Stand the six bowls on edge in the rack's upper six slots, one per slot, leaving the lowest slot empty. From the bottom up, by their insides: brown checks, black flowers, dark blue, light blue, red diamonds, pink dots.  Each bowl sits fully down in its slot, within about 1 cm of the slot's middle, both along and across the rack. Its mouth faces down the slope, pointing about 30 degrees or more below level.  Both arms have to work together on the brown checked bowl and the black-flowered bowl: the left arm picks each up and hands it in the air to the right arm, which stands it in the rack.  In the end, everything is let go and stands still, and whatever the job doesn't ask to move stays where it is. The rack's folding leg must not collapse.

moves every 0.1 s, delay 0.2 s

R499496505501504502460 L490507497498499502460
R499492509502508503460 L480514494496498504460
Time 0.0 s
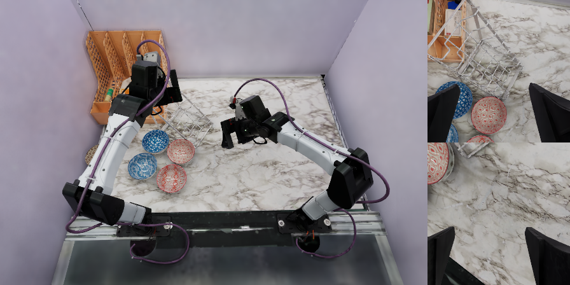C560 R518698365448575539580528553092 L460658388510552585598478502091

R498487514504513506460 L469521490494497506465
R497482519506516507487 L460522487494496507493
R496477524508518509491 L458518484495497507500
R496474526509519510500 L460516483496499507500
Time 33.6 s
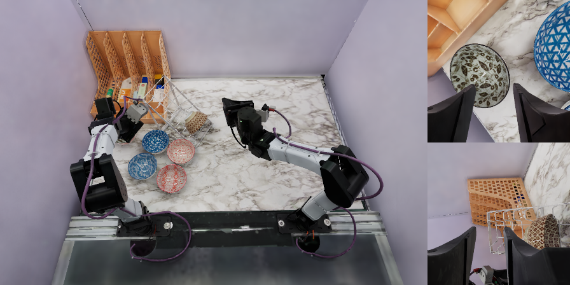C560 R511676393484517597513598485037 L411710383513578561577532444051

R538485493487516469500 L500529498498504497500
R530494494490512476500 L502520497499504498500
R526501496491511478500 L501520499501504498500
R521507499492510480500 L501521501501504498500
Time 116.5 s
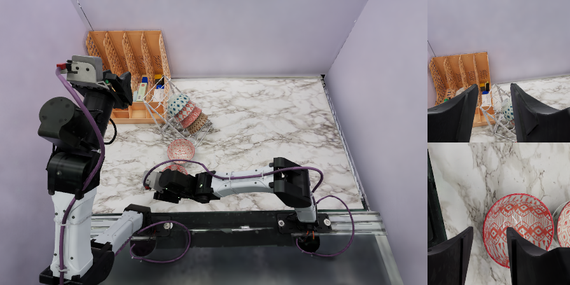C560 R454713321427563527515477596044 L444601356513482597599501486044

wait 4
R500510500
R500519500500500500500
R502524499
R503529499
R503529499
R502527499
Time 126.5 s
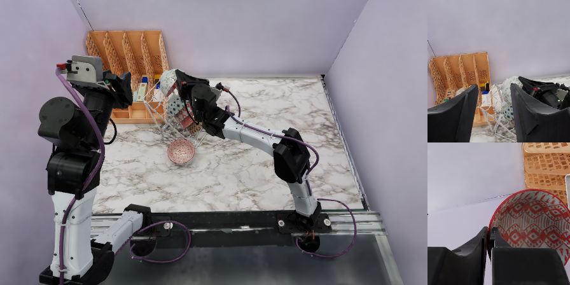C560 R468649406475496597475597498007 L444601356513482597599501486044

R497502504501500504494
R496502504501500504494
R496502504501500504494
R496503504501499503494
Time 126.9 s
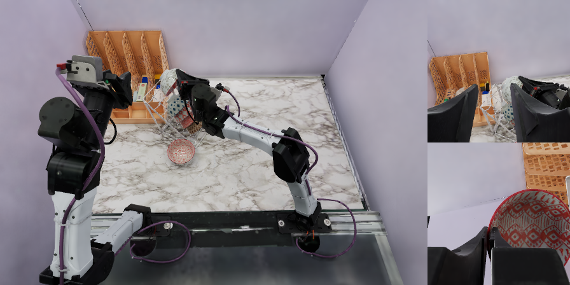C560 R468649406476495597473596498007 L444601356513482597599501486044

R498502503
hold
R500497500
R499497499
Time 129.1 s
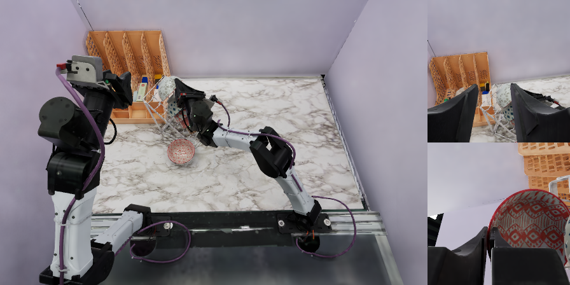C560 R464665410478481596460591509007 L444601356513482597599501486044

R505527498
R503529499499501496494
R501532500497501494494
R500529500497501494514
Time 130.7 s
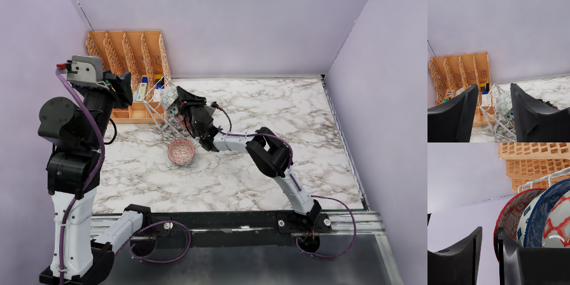C560 R464676409475488596468595503022 L444601356513482597599501486044

R527516486493498488500
R522511490494499490500
R523505491494499487500
R520503492493499485500
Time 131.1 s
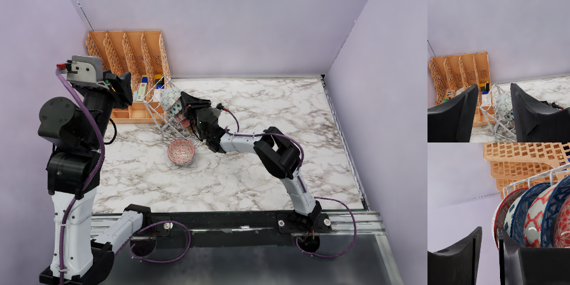C560 R469680406472496596476597497022 L444601356513482597599501486044

R520505491493498483500
R520491491492498481500
R520482491490498478500
R516489492491498481500
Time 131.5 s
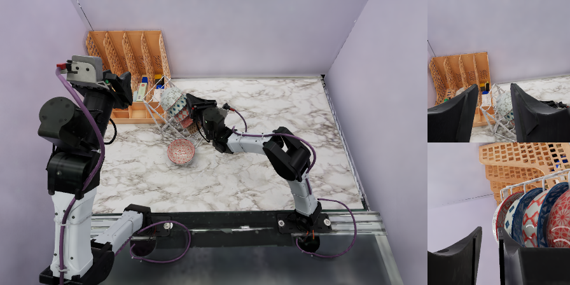C560 R475679404471502596484598493022 L444601356513482597599501486044

R511495494493499485500
R506502497495499489500
R504510500495500490500
R503507500496500492500
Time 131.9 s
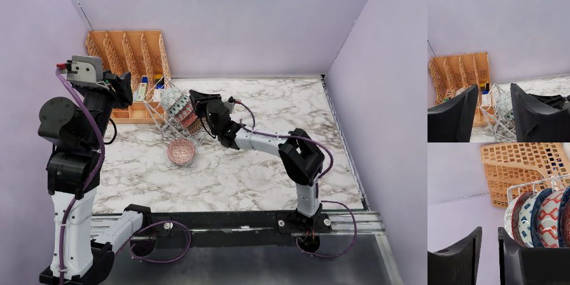C560 R479673402469508595494599490022 L444601356513482597599501486044

R504504500496500494500
R504502500497500495500
R504500500498500496500
R503498500
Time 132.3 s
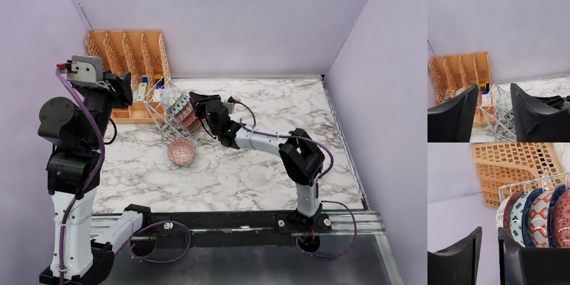C560 R478676402469513594499599487022 L444601356513482597599501486044

R502495499
R500494499
R500496499
hold
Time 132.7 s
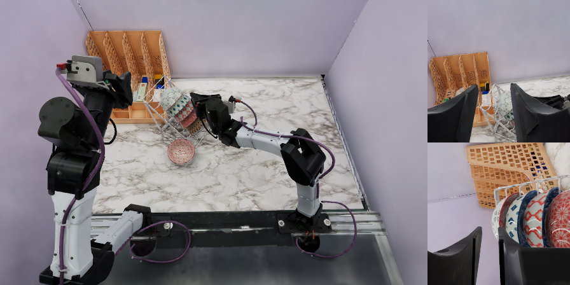C560 R479676402469515594503599485022 L444601356513482597599501486044

hold
hold
R499499495500499496523
R499496490501497492523
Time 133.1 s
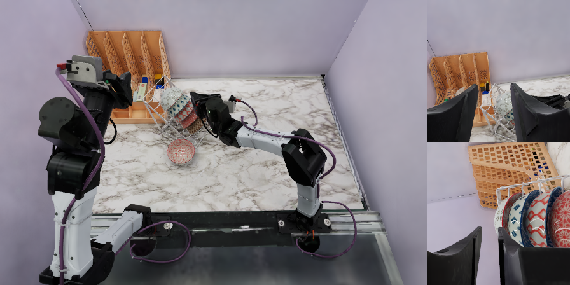C560 R479676402469515594503599485022 L444601356513482597599501486044

R496496483501494485518
R494495477502492479500
R490502474502490475500
R484510471502488472500
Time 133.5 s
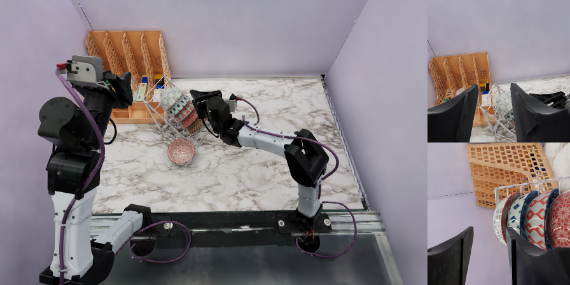C560 R480674400469516594510599486044 L444601356513482597599501486044

R482519471501487470500
R482525473501487469500
R482527474501487469500
R481528475501487469500
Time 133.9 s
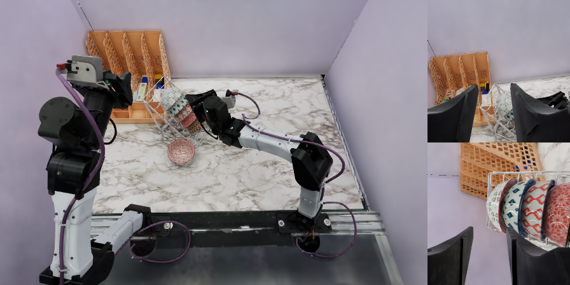C560 R477674393464521591533594492044 L444601356513482597599501486044

R480532475501487469500
R479538476501488469500
R478547477500488467500
R478554478500488465500
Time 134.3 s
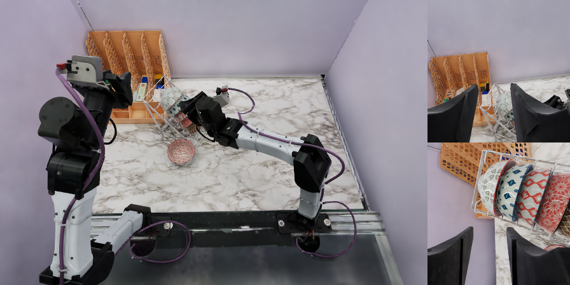C560 R473674386459526587555584501044 L444601356513482597599501486044

R480557479500489464500
R483555479501489465500
R485552480502490465500
R486551480502490466500
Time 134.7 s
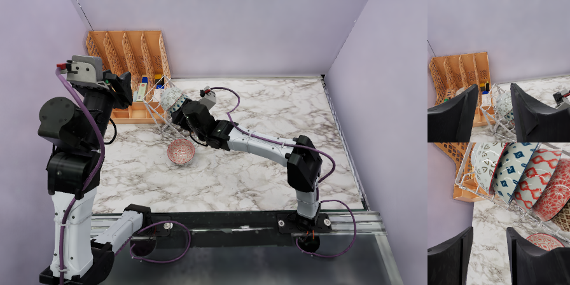C560 R466680380455535582574567512044 L444601356513482597599501486044

R487551481502490466500
R488552480503490465500
R490553480503490465500
R491553479503490465500
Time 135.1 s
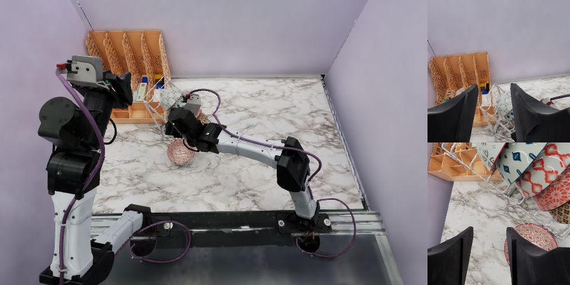C560 R461685374455542579585549522044 L444601356513482597599501486044

R493553479504489465500
R494553480504489465500
R497553482504490466500
R499550485504491468500
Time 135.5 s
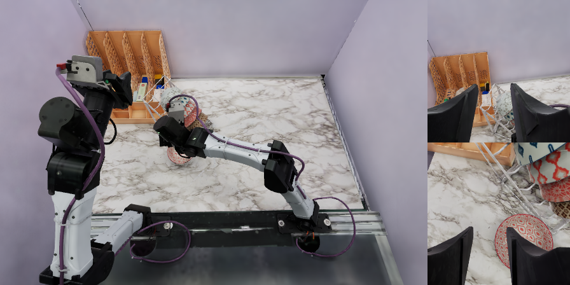C560 R455693368457550575590525535044 L444601356513482597599501486044

R502547487504493471500
R505543490503495475500
R505539492503496479500
R505536493502497482500
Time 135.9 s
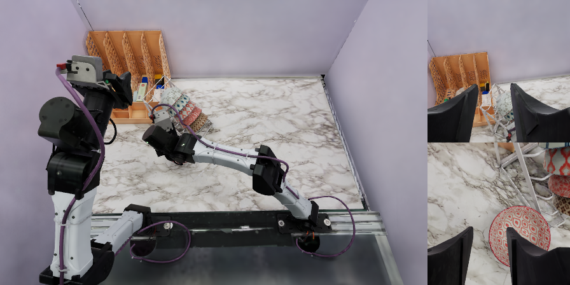C560 R452701363462558572588500547044 L444601356513482597599501486044

R504535494502498483500
R503534495502498485500
R503534494503498485500
R504535494502499485500
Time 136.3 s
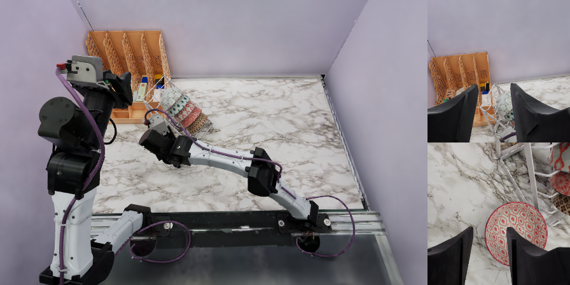C560 R452704362464560571586491551044 L444601356513482597599501486044

R504531495502500488500
R504528496502501490500
R506526497501501491500
R506525498501502492500
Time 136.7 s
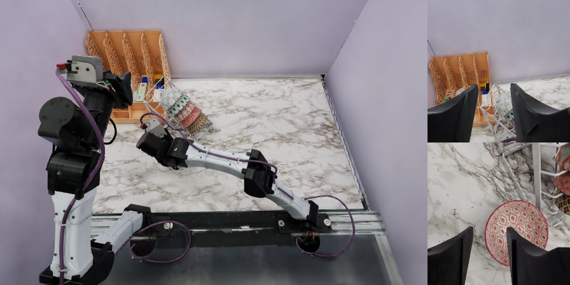C560 R451706361466562571583484553044 L444601356513482597599501486044

R505525497501502492500
R505525497501502492500
R504523497501501493500
R503517497500501495500
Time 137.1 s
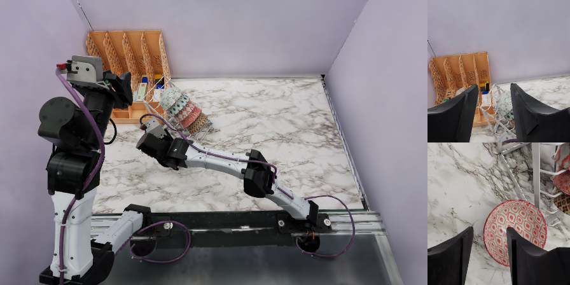C560 R452708361468562572583482553044 L444601356513482597599501486044

R502507499
R502501501
hold
hold
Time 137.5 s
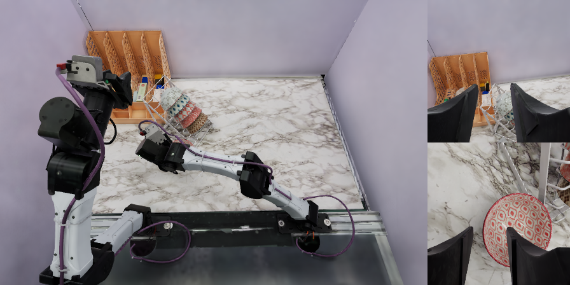C560 R453713360471563572582477553044 L444601356513482597599501486044

hold
R499511500
R499520499
R499525499
R497524500
R494517501500500504500
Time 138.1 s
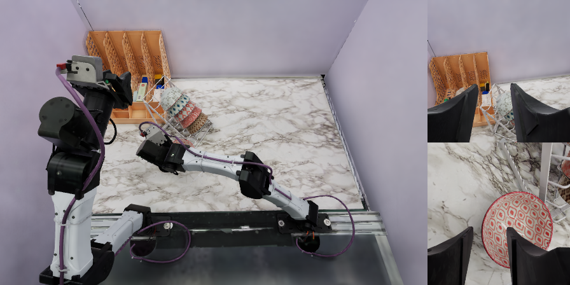C560 R454716360473564572581475553044 L444601356513482597599501486044

R492514502500500505500
R494514501500500504500
R494513501500500504500
R494513501500500503500
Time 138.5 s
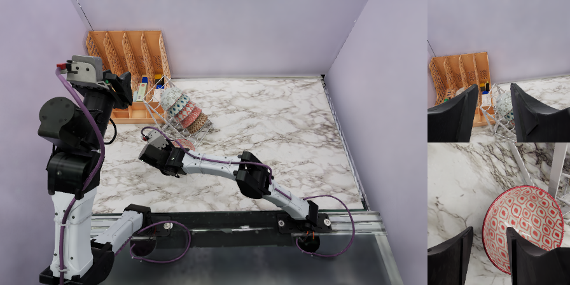C560 R454722359473564572581475553044 L444601356513482597599501486044

R495512501
R495507501
R497503500
R497502500
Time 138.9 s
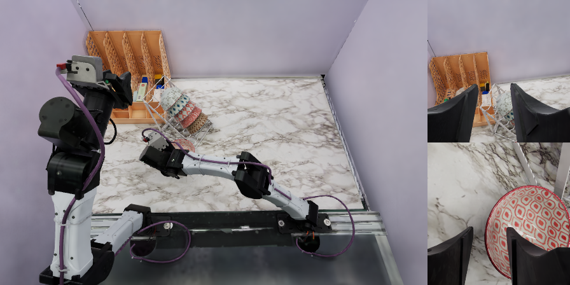C560 R454724360473564572582476553044 L444601356513482597599501486044

R497502500
R497502500
R497502500
R497502500
R497502500
R498502500
R499502500
R500503499
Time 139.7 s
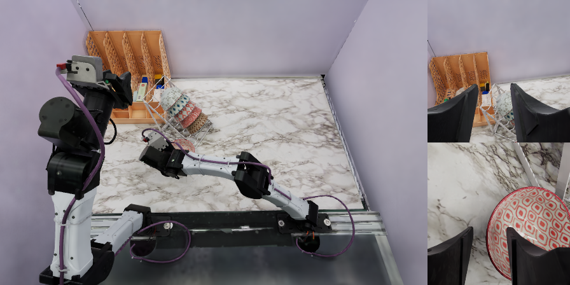C560 R453724360472563572582477552044 L444601356513482597599501486044

hold
hold
hold
hold
